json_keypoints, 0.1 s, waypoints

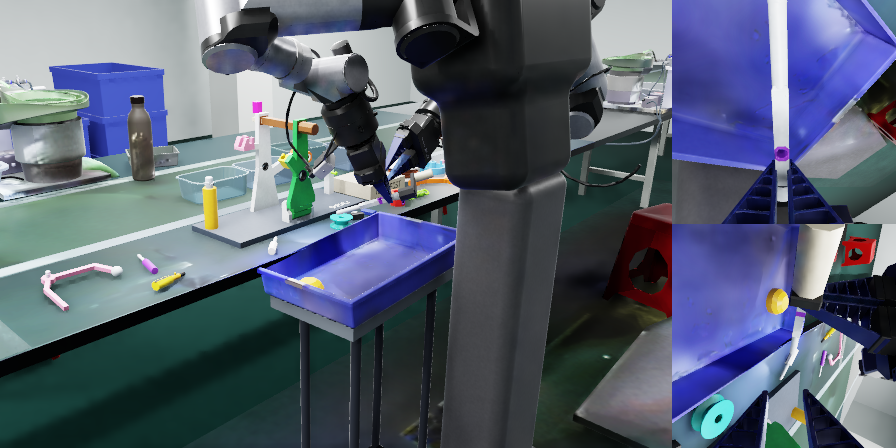R 224 -17 139, -3 83 -56, -8 56 83, 28. L 167 54 112, -9 -45 -89, 59 -74 32, 9. Camera -569 1004 473, 64 -69 -33, -73 -68 1
{"right": {"points": [227.6, -116.2, 206.4, 225.6, -30.1, 119.5, 221.8, -3.6, 158.9]}, "left": {"points": [177.4, 108.3, 218.2, 175.3, 43.5, 116.2, 157.8, 65.4, 106.9]}}

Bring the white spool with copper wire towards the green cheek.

{"right": {"points": [228.1, -116.7, 207.5, 226.2, -30.9, 120.2, 223.0, -4.0, 160.0]}, "left": {"points": [231.6, 105.7, 207.1, 238.0, 33.1, 111.3, 230.5, 48.6, 101.1]}}
